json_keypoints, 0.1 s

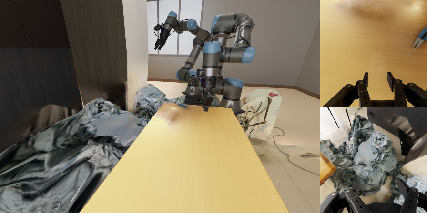R 371 -296 979, 50 -1 -87, 0 -100 1, 88. L 372 375 687, 1 0 -100, -52 -86 0, 48. Camera 874 908 975, -37 -85 -38, -91 40 0
{"right": {"points": [311.5, -295.2, 1082.5, 371.3, -242.6, 977.9, 371.7, -350.1, 979.3]}, "left": {"points": [371.3, 374.7, 806.8, 354.3, 345.5, 686.7, 389.6, 404.0, 686.9]}}

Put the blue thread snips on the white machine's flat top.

{"left": {"points": [389.6, 291.0, 788.6, 364.2, 268.5, 668.5, 416.0, 313.0, 668.7]}}
